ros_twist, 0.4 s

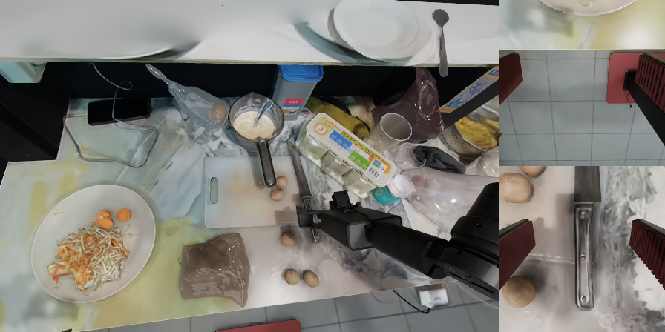R 559 -59 60, 42 3 -91, 6 -100 0, 78. L 370 463 143, 0 1 -100, -2 -100 -1, 86. Camera 433 176 618, 40 -14 -91, -10 -99 11

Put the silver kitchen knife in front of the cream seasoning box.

right_twist: {linear: {x: 0.021, y: -0.004, z: -0.042}, angular: {x: 0.00, y: -0.01, z: 0.00}}
right_gripper: {position: 0.055}
left_twist: {linear: {x: 0.000, y: 0.000, z: 0.000}, angular: {x: 0.00, y: 0.00, z: 0.00}}
left_gripper: {position: 0.086}
